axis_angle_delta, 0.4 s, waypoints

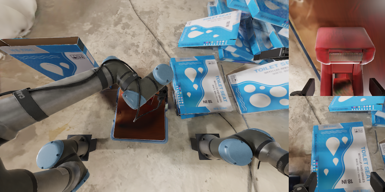R 378 -502 620, 49 0 -87, -1 -100 -1, 87. L 325 9 354, 10 26 -96, -93 36 0, 88. Camera 95 -2 968, 33 -1 -94, -1 -100 0

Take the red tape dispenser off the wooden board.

left position: 0.0 0.0 0.0; gripper: 4.7
